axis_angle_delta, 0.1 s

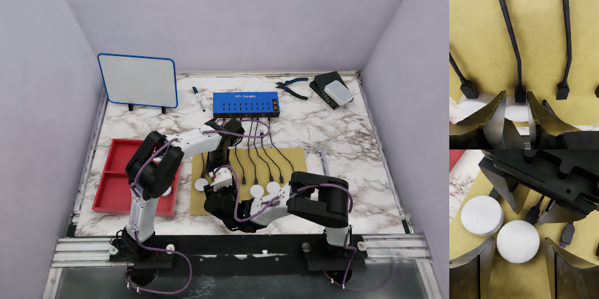R 202 66 29, 85 32 -43, 36 -93 2, 58. L 253 68 23, 5 2 -100, -12 -99 -3, 24. Camera -162 41 962, 49 0 -87, -1 -100 0

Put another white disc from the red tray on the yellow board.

right position: -0.1 0.2 1.5; rotation: 0.93 -0.35 -0.09 1.3; gripper: 5.7
left position: 0.7 -0.4 1.5; rotation: -0.95 -0.30 -0.03 1.5; gripper: 2.4
